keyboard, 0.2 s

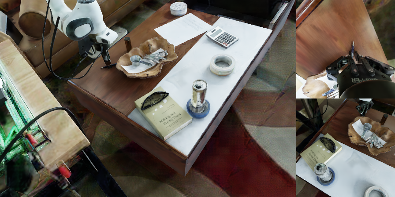R -285 707 798, 0 100 0, -28 0 96, 20. Camera 721, -9 78 61, 99 11 0

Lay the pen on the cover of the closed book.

> r1 w1 x19
